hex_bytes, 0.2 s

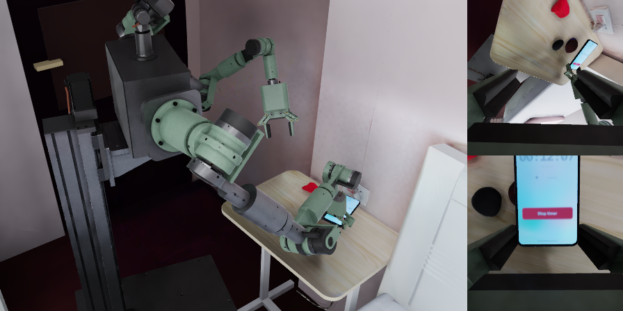R 355 1225 1370, 20 93 32, 81 3 -58, 74. L 172 1005 1589, 16 89 -42, 94 -27 -22, 75. Base. Camera 1290, 0 56 83, 100 0 0

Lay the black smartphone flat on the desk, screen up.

712AC38E376181D9413508018098018008008000118017FB7EA
